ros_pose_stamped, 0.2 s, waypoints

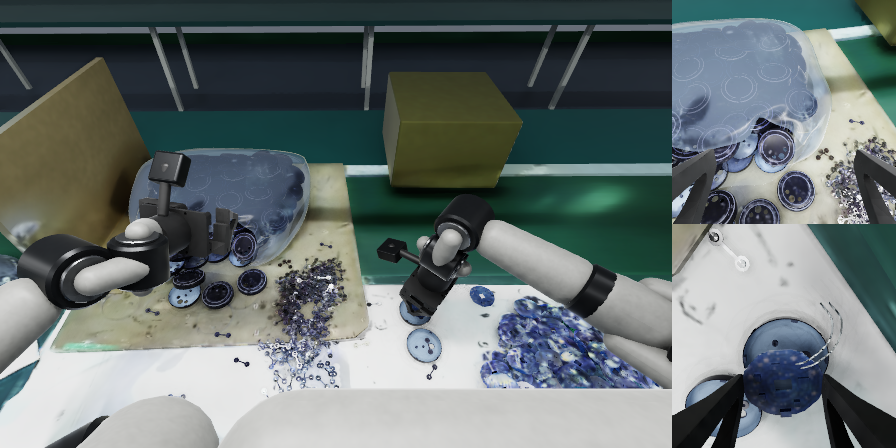R 405 -102 49, 6 8 -100, 77 -64 0, 49. L 455 273 236, 85 -18 -50, -20 -98 0, 89. Base. Camera 65 59 622, 69 0 -72, 0 -100 0
right_pose: {position: {x: 0.4053, y: -0.1020, z: 0.0486}, orientation: {x: -0.905, y: -0.423, z: -0.043, w: 0.023}}
right_gripper: {position: 0.0492}
left_pose: {position: {x: 0.4551, y: 0.2729, z: 0.2363}, orientation: {x: 0.861, y: -0.087, z: 0.498, w: 0.053}}
left_gripper: {position: 0.0891}
base: {forward: 0.0000, left: 0.0000, turn_left: 0.000}

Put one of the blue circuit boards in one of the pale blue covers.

right_pose: {position: {x: 0.4049, y: -0.1018, z: 0.0429}, orientation: {x: -0.905, y: -0.423, z: -0.043, w: 0.024}}
right_gripper: {position: 0.0376}
left_pose: {position: {x: 0.4551, y: 0.2726, z: 0.2362}, orientation: {x: 0.861, y: -0.087, z: 0.498, w: 0.053}}
